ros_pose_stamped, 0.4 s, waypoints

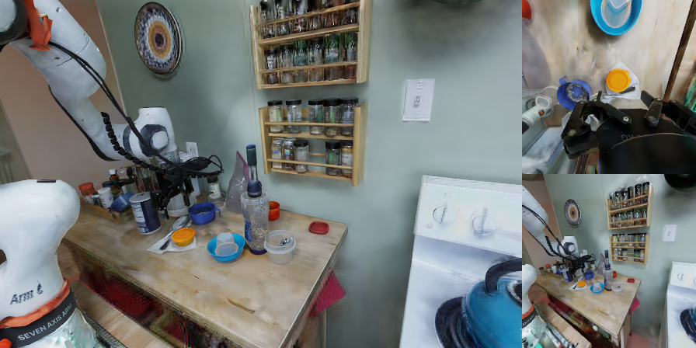R 407 69 116, 1 1 -100, -100 -1 -1, 88. Camera -70 -618 519, 77 54 -35, 54 -83 -9
pose: {position: {x: 0.4075, y: 0.0690, z: 0.1155}, orientation: {x: -0.710, y: 0.705, z: -0.002, w: 0.007}}
gripper: {position: 0.0878}

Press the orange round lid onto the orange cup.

pose: {position: {x: 0.4053, y: 0.0647, z: 0.1222}, orientation: {x: -0.709, y: 0.705, z: 0.001, w: -0.003}}
